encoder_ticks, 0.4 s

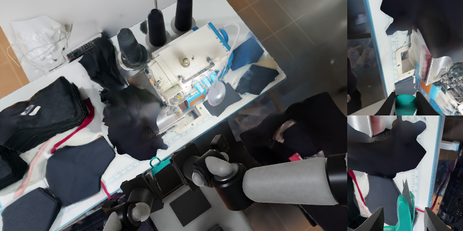R joints -114 38 -119 -122 -120 -27 -4, 330 -64 207, 43 20 -88, -90 3 -43, 32. L joints -110 35 -121 -117 -122 -13 -5, 338 24 190, 39 -38 -84, 90 0 43, 16. Camera 320 -45 842, 18 -12 -98, -56 -83 0
753,2482,700,657,688,1740,2003,32,797,2441,669,719,660,1897,1994,16

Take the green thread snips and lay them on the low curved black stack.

725,2561,671,617,695,1756,1982,60,797,2441,669,719,660,1897,1994,9
